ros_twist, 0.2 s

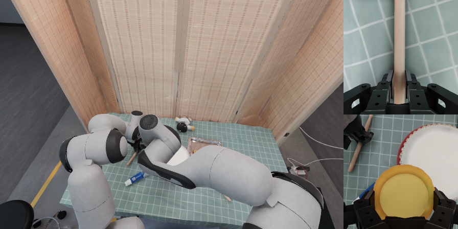R 401 137 283, 22 0 -98, -1 -100 0, 68. L 545 292 22, -19 8 -98, 37 93 0, 14. Camera -51 50 1059, 68 1 -73, 5 -100 4

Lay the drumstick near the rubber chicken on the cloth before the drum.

right_twist: {linear: {x: 0.119, y: -0.055, z: 0.021}, angular: {x: 0.00, y: 0.00, z: 0.00}}
right_gripper: {position: 0.050}
left_twist: {linear: {x: -0.001, y: -0.003, z: 0.000}, angular: {x: 0.01, y: -0.01, z: 0.00}}
left_gripper: {position: 0.000}
